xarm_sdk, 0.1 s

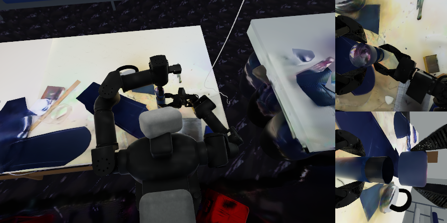R 479 -7 91, 31 89 -33, 95 -33 0, 59. L 475 -15 221, 0 0 -100, -100 -8 0, 62. Camera -186 -15 1210, 46 -3 -89, -10 -99 -2
right.set_servo_cartesian([479.4, -6.6, 91.5, 179.5, -71.0, 71.5])
right.set_gripper_position(546)
left.set_servo_cartesian([475.4, -14.9, 220.8, 179.9, 0.3, -85.1])
left.set_gripper_position(566)

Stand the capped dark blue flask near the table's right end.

right.set_servo_cartesian([478.1, -4.8, 91.4, 180.1, -71.1, 71.0])
right.set_gripper_position(366)
left.set_servo_cartesian([475.2, -15.1, 220.6, 180.0, 0.3, -85.2])
left.set_gripper_position(383)
